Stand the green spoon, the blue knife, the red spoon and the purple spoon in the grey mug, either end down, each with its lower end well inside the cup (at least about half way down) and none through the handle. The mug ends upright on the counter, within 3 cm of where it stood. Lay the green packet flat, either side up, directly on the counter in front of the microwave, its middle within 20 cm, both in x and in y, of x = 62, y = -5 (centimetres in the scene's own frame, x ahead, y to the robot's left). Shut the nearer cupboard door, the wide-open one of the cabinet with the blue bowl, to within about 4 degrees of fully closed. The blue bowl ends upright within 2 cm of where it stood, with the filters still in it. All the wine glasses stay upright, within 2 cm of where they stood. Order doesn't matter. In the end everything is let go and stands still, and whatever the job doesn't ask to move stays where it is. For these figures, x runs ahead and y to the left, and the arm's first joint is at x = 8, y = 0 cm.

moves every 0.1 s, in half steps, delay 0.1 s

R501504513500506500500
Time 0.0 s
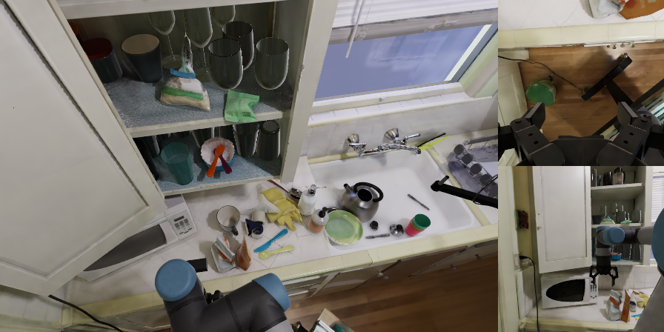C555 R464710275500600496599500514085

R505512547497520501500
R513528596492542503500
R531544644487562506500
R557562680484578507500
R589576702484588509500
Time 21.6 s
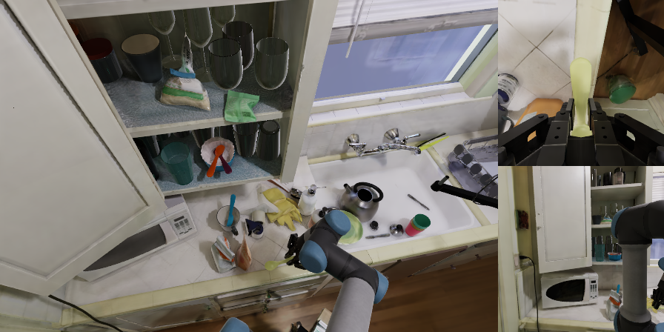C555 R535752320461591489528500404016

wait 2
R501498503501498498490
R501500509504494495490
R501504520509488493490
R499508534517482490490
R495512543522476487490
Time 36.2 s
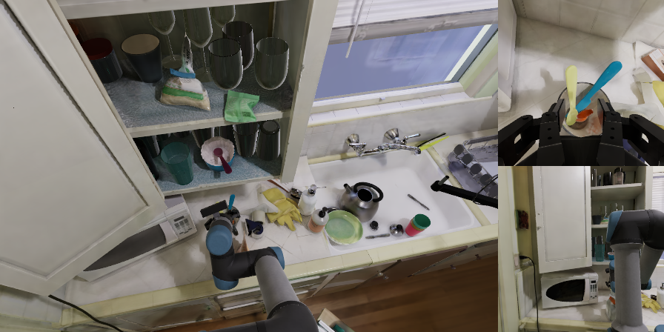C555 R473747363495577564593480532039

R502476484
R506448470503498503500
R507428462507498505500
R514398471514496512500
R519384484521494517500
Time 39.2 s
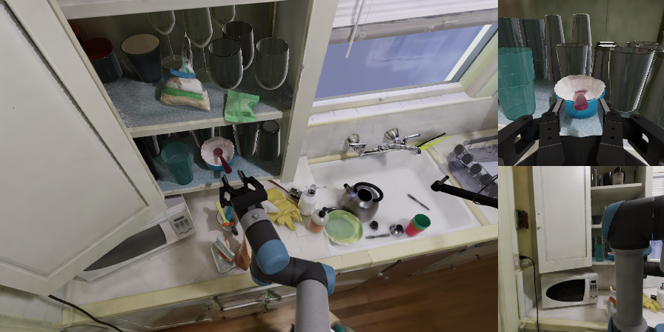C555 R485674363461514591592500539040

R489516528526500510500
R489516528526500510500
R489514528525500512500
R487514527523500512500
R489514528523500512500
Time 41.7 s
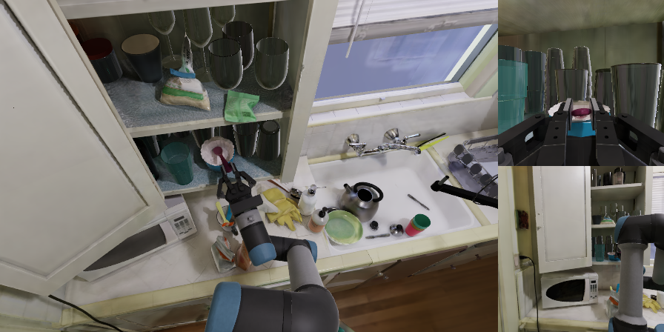C555 R481676372462478590592500539020

R518420438477494497490
R525426417469490496490
R531430401462488493490
R531432401461488495490
R530432400460488492490
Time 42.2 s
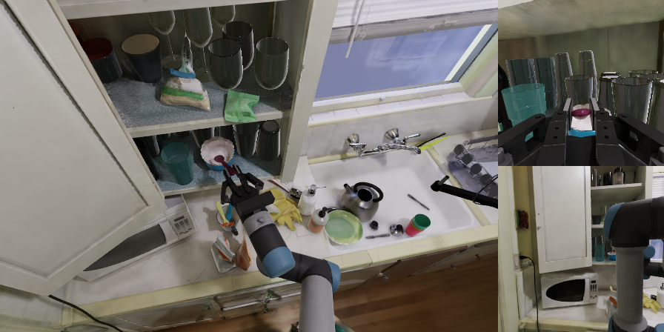C555 R486660357456499590589507544020

R530436404464488494490
R518456434476492495490
R519458441480494496490
R510474463486496498490
R518460451482494497490
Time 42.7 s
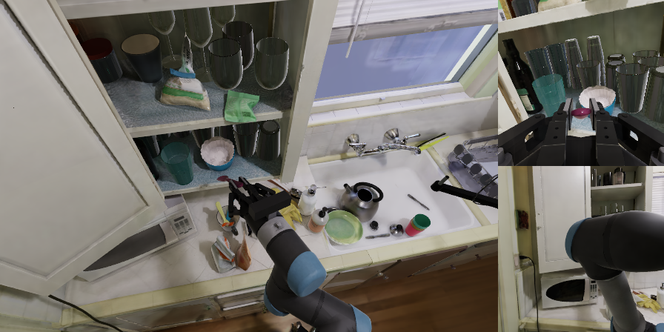C555 R492649340450522584586515548020

R510472463486496497490
R511468461487496495490
R506476468490496498490
R505480478494498498490
R502488490
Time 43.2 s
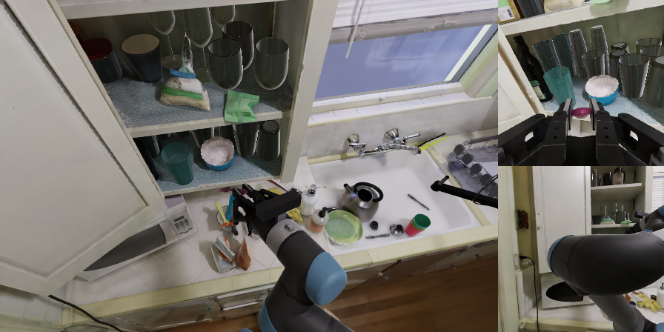C555 R494644332447532579585520549020

R500494500
R500496500
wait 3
R502504505498498499490
R510526523494498498490
R519558549489500496490
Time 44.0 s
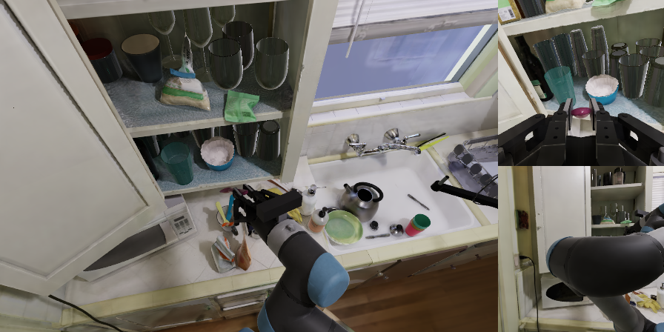C555 R495644332447533578585520549020

R525596572485500494490
R522630589479500494490
R514662600476500490490
R499688603473502487490
R485710597474502485490
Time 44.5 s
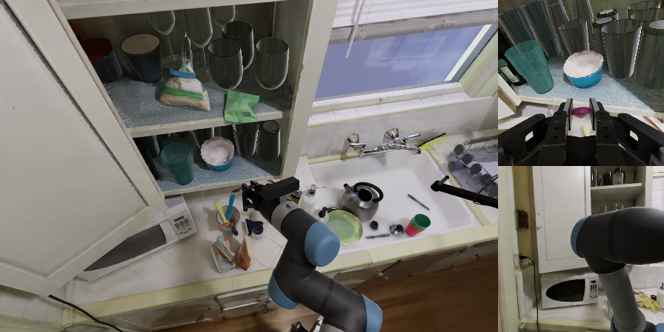C555 R499669350450547573586521546020

R468724584474502485490
R454728566476500484490
R443722544480500481490
R441708524481502482490
R443684507483502483490
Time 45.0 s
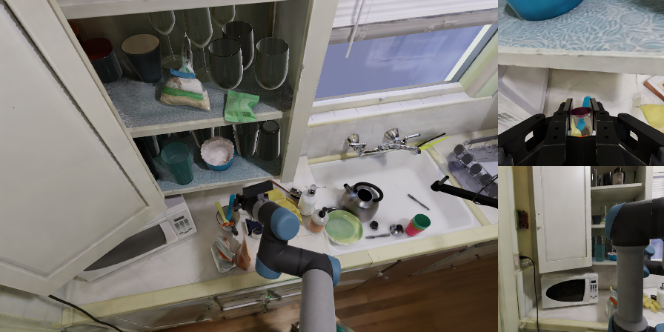C555 R491718366459565563589517541020

R450654495486502486490
R461616491492500488490
R474574490495502491490
R488534493
R496512494
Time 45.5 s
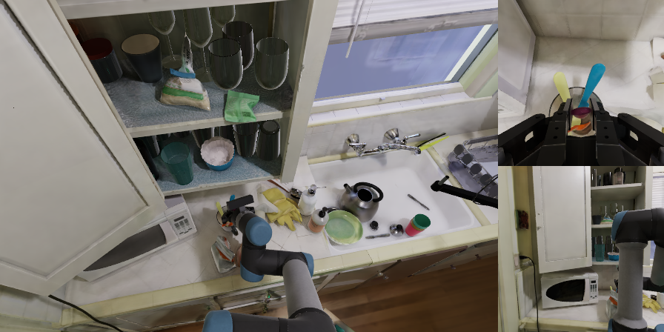C555 R482745366466574559591511539020

R500506496
R500504496
hold
hold
hold
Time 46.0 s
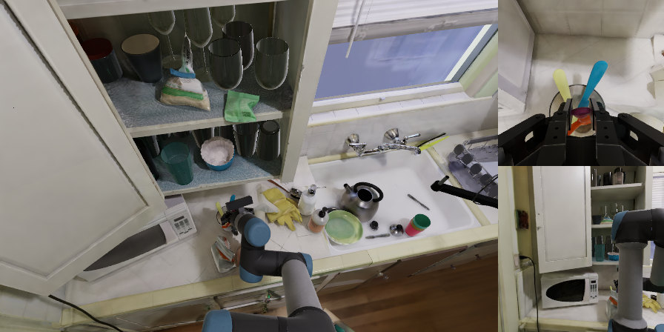C555 R481746366467574558592510539020

hold
hold
hold
R500500500500500500519
R500500500500500500519
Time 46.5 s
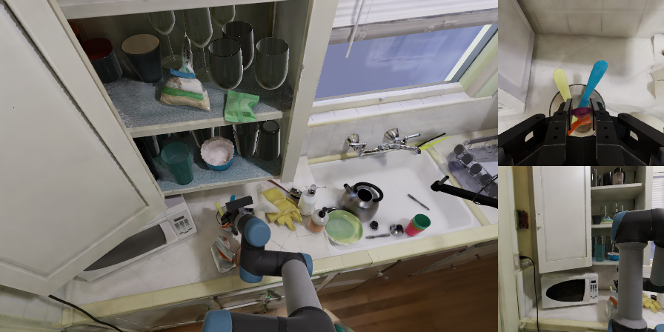C555 R481746366467574558592511539020

R500500500500500500519
R500500500500500500512
R505490493
R510478485
R518450471
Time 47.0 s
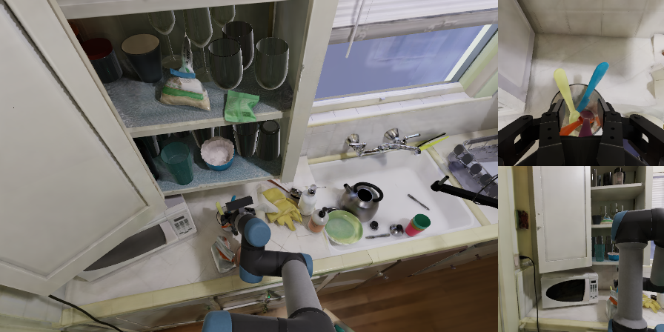C555 R482746365467574558592511539040

R523430464503502499500
R519396473510510497500
R516380487515516495500
R512364498517520496500
R510362502515520495500
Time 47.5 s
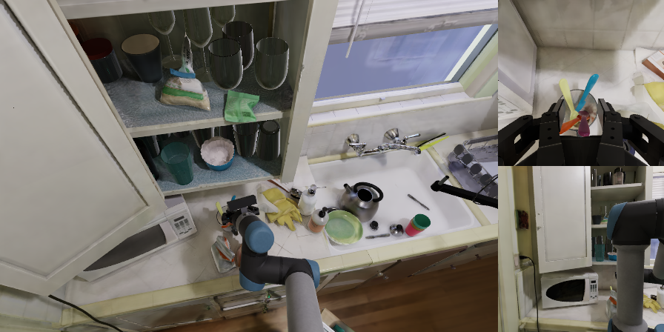C555 R486726359472571564594507533040

R507360503515518495500
R507360503515518495500
R508358501513514494540
R507358503512514496540
R507358503510510497540
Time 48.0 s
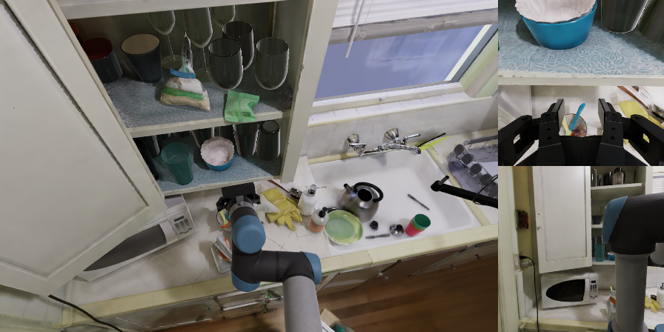C555 R488695360484565574598500521047

R507358503510510497531
R508356501508508497519
R508358501508508497506
R508358501507508499500
R506358500507508499500
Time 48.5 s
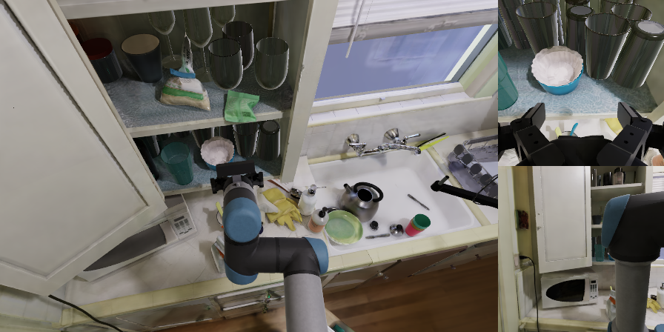C555 R490664360491561579599497513085

R507356499507508499500
R507358499508508497500
R508358501508508497500
R508360501508508497500
R508364501507508499500
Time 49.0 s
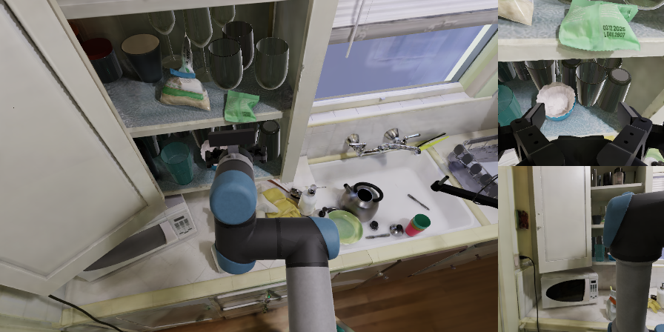C555 R491633360497556583600495507085

R506370500507508499500
R504402501504506500500
R504430501
R502468501
R501484503
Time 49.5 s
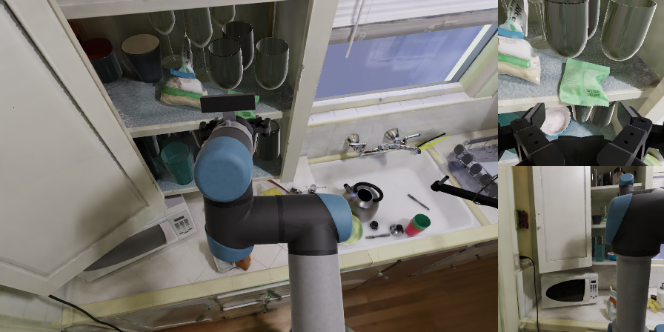C555 R493610360501554584600494502085

R499498502
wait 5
R500512539503502499500
R500542608
R499556636
R500540591
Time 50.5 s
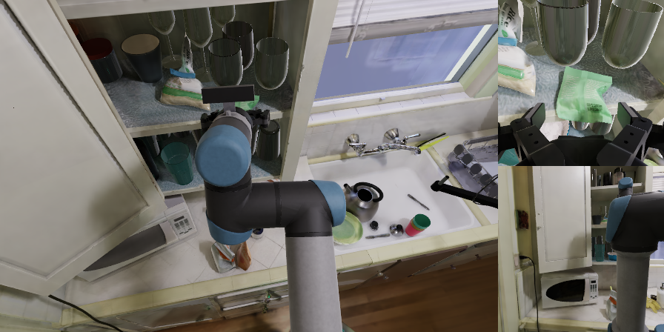C555 R493614371502553585600493501085

R500512528
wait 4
R500502500
R500502500
R501504498
R501504498
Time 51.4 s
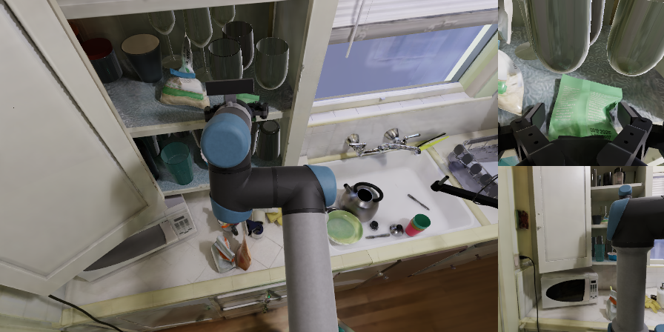C555 R492617378502553585600493501085

R501506498
R500506500
R500508500
R500510500
R500500500
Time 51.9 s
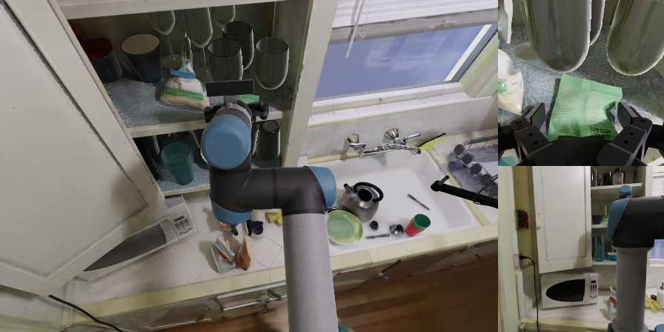C555 R492617378502552585600493501085

hold
hold
R500508500
R500504500
R500500500
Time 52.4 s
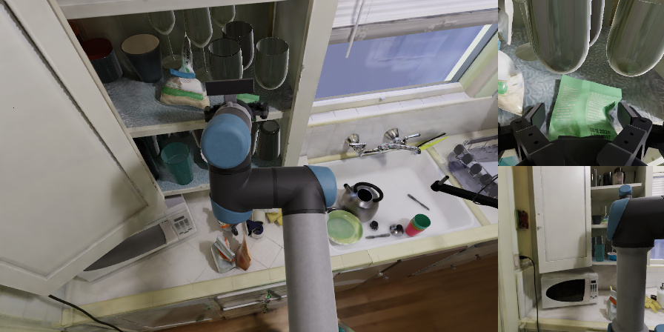C555 R492617378502552585600493501085

R500498500502500501460
R500500500502500501460
R500500500502500501460
R500498500500500500460
R500498500500500500460
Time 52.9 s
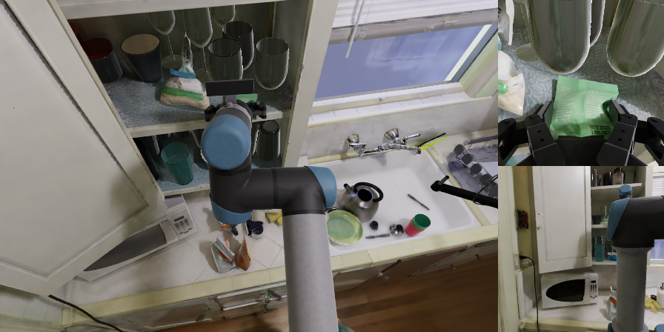C555 R492617378502552586600494501065

R500498500500500500460
R501478492500500500460
R502456484
R505436450
R506430421
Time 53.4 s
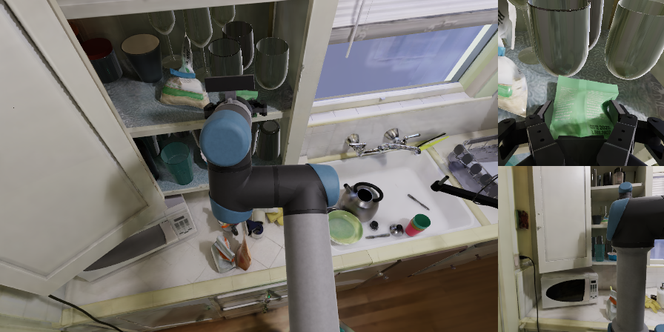C555 R493613376502552585600494501065

R507430403
R507432408
R505450433
R503464454
R502482479
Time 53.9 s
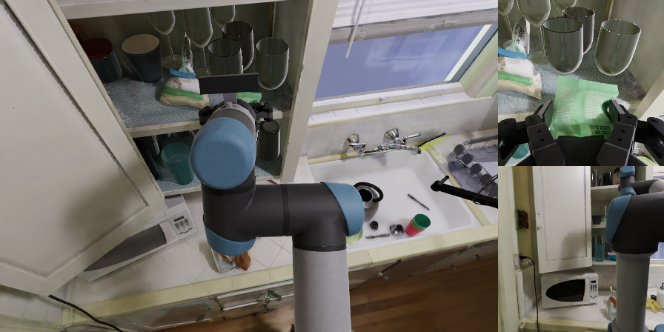C555 R494600359502552585600494501064

R500488489
R501494496
R500494496
R501494498
R499496497
hold
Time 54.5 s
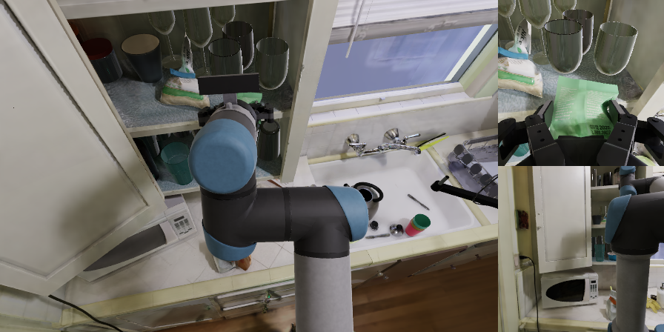C555 R494598357502552585600494501064

hold
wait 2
R494512493497502501490
R477544476492506503490
R457592451484514507490
R440640418480520507490
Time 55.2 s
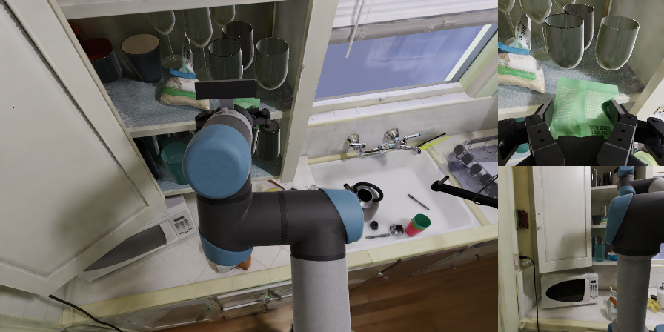C555 R492603354504554584600495499064

R435672390478526506490
R439692361480528501490
R454694346484530496490
R472690338492528488490
R490674343502526486490
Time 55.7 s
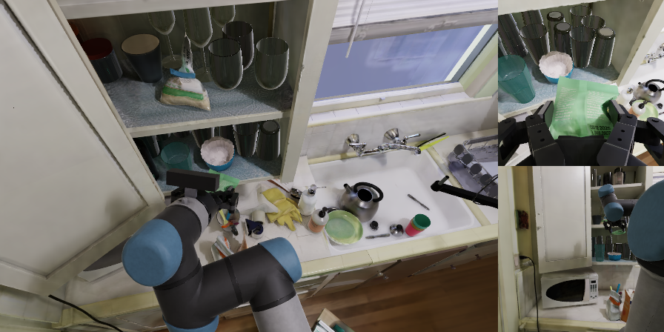C555 R479642326519566573598495479064

R506650358509520484490
R514620380514514486490
R517588410513508488490
R512556444509504493490
R508526475503502497490
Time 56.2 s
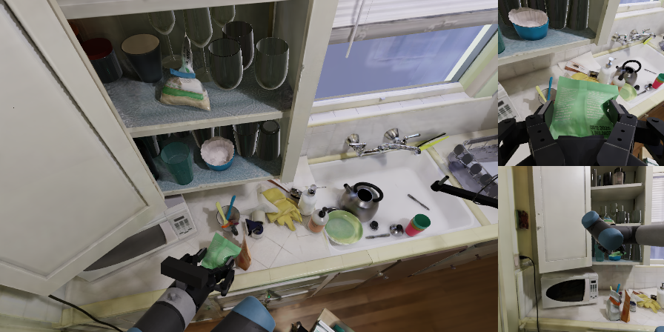C555 R481671298535558574593487466064

R502508494
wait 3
R494506504
R481516514500504500490
R462534530499508502490
R442552548499510502490
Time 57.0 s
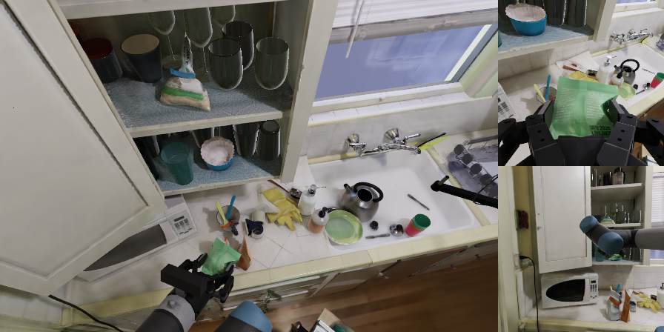C555 R479675298537557574592487464064

R422574559499512504490
R408594567499516504490
R399618569499518504490
R394640570501520503490
R392662564501520503490
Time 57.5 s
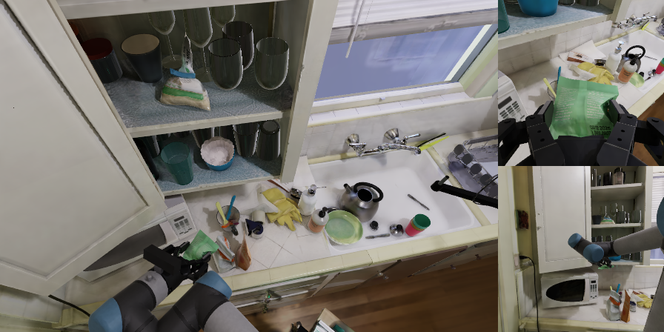C555 R461695312544559568588488454064

R396678555503522503490
R405692544504520501490
R416702531506520500490
R430706519507518499490
R444700510509518499490
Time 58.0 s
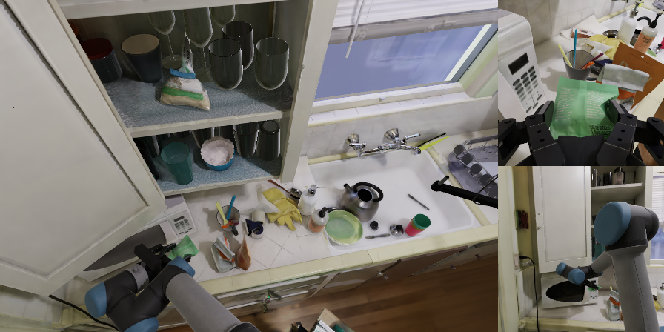C555 R440738322554558561579490440064

R459686501509514499490
R473666493509512499490
R483640489507510499490
R489606489505508498490
R494566493
